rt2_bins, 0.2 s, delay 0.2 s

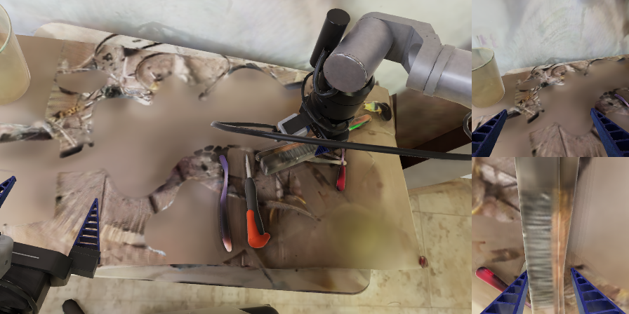R 384 -152 28, -21 -8 -97, 91 35 -22, 50. L 241 314 203, 92 -27 -28, -29 -96 -2, 103. Camera 137 198 694, 30 -25 -92, -7 -97 24

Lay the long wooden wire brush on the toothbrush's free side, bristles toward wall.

0 129 128 149 128 127 128 231 128 128 128 128 128 128 0
